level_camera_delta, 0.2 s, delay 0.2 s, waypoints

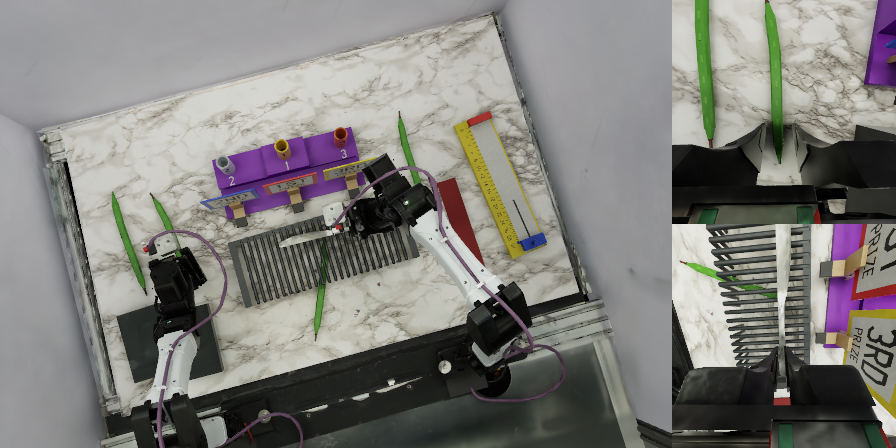R 57 1227 138, -55 82 -15, -23 2 97, 11. L -358 1324 55, -27 70 66, 92 -1 38, 40. Camera 1342, 0 99 11, 100 0 0

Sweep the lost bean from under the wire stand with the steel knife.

R496523502501498505489 L500500500499500500501
